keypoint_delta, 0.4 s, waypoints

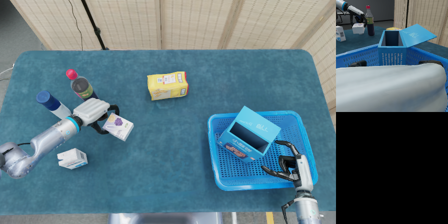R 346 694 118, -80 8 59, 60 0 80, 91, tips -18 74 136, -26 152 140, -30 78 90, -45 81 82, -56 79 62. L -197 723 237, 53 81 -25, 44 -2 90, 60, tips 12 85 126, 28 135 141, 27 77 85, 41 83 72, 57 79 64. Camera 838, 1 93 36, 100 -1 0

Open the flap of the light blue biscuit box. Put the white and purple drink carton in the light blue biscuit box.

R500500500503500504498500496 L509483500475505459514504542t500500500
